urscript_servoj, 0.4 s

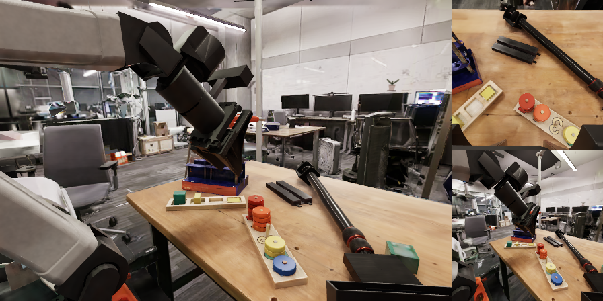R joints 2 55 56 -45 0 0, 259 7 151, 73 2 -68, 3 -100 1, 46. Camera -11 -314 276, 63 75 -21, 76 -64 -3
servoj([0.0282, 0.9588, 0.9807, -0.7780, 0.0020, -0.0054])
rq_move(96)

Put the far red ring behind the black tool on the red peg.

halt
